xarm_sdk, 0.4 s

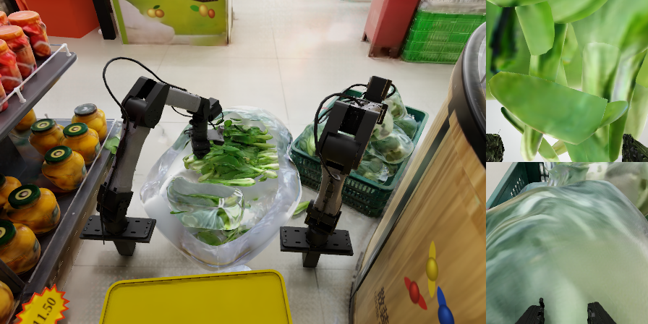R 390 -488 342, 81 -32 -49, -37 -93 0, 20. L 402 123 111, 17 15 -97, -92 -34 -21, 65. Camera -532 -103 917, 74 4 -67, 6 -100 1
right.set_servo_cartesian([390.2, -487.7, 342.1, -179.6, -60.9, -22.0])
right.set_gripper_position(182)
left.set_servo_cartesian([401.6, 122.7, 111.2, -167.6, 4.4, -68.6])
left.set_gripper_position(584)

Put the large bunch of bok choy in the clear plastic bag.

right.set_servo_cartesian([390.0, -488.0, 342.3, -179.8, -60.8, -22.0])
right.set_gripper_position(53)
left.set_servo_cartesian([394.8, 133.2, 90.9, -168.3, 7.4, -68.7])
left.set_gripper_position(588)
